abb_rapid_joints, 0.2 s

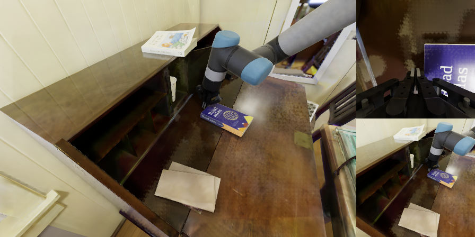R joints -201 -64 111 -148 -88 79, 614 -81 27, 20 -3 -98, -96 17 -21, 1. Camera 423 419 444, 42 -59 -69, -85 -52 -7
MoveAbsJ [-201.0,-63.9,110.8,-148.4,-87.6,79.0], vmax, fine, tool0;
g_MoveTo 1.3;

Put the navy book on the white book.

MoveAbsJ [-201.5,-69.1,113.1,-147.4,-87.9,80.1], vmax, fine, tool0;
g_MoveTo 0.0;
